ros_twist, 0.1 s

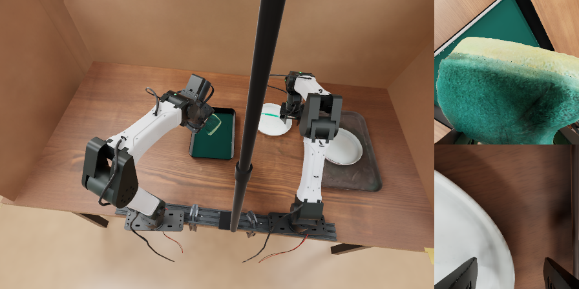R 449 -300 30, -6 -21 -98, -31 -92 22, 49. L 328 93 198, 48 -19 -85, 65 -57 50, 48. Camera -185 49 870, 52 -1 -86, 2 -100 2

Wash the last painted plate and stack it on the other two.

right_twist: {linear: {x: -0.006, y: 0.000, z: -0.009}, angular: {x: 0.00, y: 0.00, z: 0.00}}
right_gripper: {position: 0.050}
left_twist: {linear: {x: 0.000, y: 0.000, z: 0.000}, angular: {x: 0.00, y: 0.00, z: 0.00}}
left_gripper: {position: 0.044}
